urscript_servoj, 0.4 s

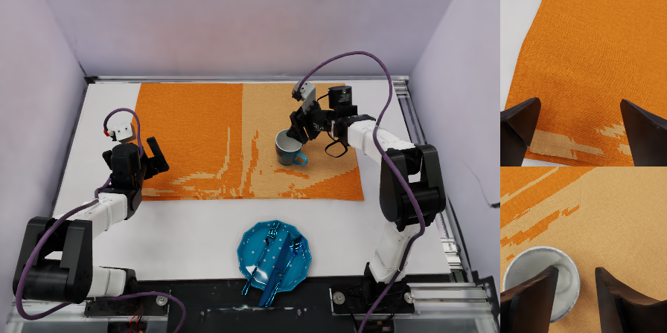R joints 11 109 74 -5 -35 -26, 464 -131 119, 50 68 -53, 81 -59 -1, 39. L joints -5 78 28 21 -11 -19, 368 292 97, 87 11 -47, 23 -95 19, 85. Camera -168 11 964, 51 -1 -86, -1 -100 1
servoj([0.1844, 1.8973, 1.2834, -0.0943, -0.6149, -0.4577]) # right
rq_move(138) # right
servoj([-0.0912, 1.3601, 0.4937, 0.3677, -0.1912, -0.3235]) # left
rq_move(0) # left

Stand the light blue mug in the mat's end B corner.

servoj([0.1885, 1.9125, 1.2430, -0.0311, -0.5845, -0.4274]) # right
